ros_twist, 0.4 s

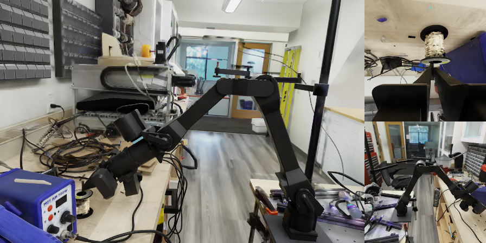R 542 -2 77, 81 11 -57, -13 99 1, 4. Camera 285 562 381, 4 -98 -21, -100 -6 6

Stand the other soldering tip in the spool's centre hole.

twist: {linear: {x: -0.001, y: 0.001, z: -0.011}, angular: {x: 0.00, y: -0.02, z: 0.00}}
gripper: {position: 0.019}
